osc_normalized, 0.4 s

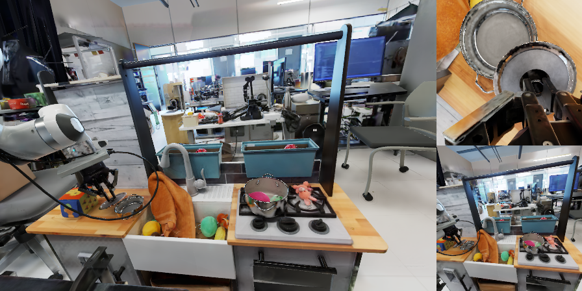R 652 153 59, 0 -25 -97, -67 72 -18, 18. Camera 190 -370 423, 92 19 -35, 16 -98 -11

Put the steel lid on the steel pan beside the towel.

[0.003, -0.050, 0.065, 0.239, -0.049, -0.234, 1.00]
